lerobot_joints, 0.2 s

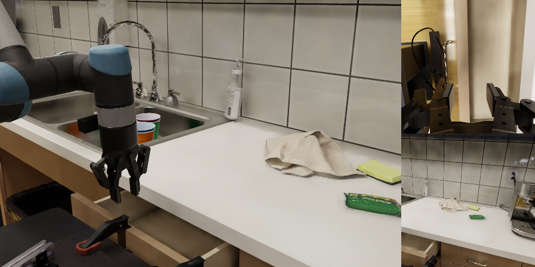R joints -262 -77 127 -141 -87 188, 209 -423 35, 6 0 -100, 100 -1 6, 38. Camera -258 -1106 429, 68 67 -31, 70 -71 0
{"j1.pos": -262.0, "j2.pos": -77.0, "j3.pos": 127.2, "j4.pos": -140.5, "j5.pos": -86.8, "j6.pos": 188.4, "grip.pos": 44}

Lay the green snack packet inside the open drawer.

{"j1.pos": -256.9, "j2.pos": -79.6, "j3.pos": 118.9, "j4.pos": -130.3, "j5.pos": -87.0, "j6.pos": 193.1, "grip.pos": 44}
